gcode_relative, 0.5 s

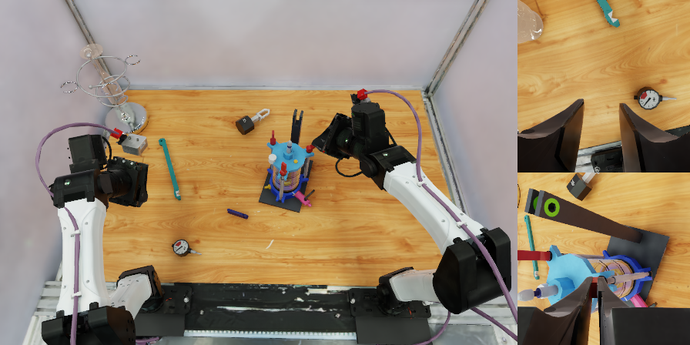R 363 -125 218, 74 41 -53, 6 -83 -56, 6. L 217 325 202, 55 -15 -82, -26 -97 0, 30. Camera -163 7 962, 50 3 -86, 2 -100 -2

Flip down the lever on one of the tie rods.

T1 G91 G1 X2.1 Y-12.8 Z-6.8 A18.7 B1.6 C0.4 S0.0
T2 G91 G1 X0.0 Y0.0 Z0.0 A0.0 B0.0 C0.0 S30.6
